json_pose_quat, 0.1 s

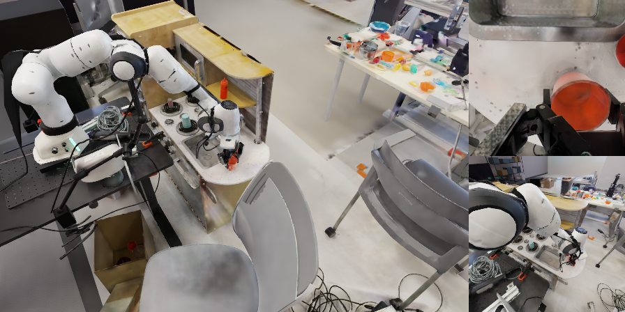R 609 -326 25, 0 -2 -100, 100 8 0, 58. Camera 96 -1190 1118, 36 59 -72, 85 -53 0
{"arm": {"position": [0.609, -0.326, 0.025], "rotation": [0.010, 0.677, 0.736, -0.008], "gripper": 0.058}}

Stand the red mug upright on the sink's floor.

{"arm": {"position": [0.600, -0.309, 0.078], "rotation": [0.009, 0.662, 0.750, -0.008], "gripper": 0.018}}
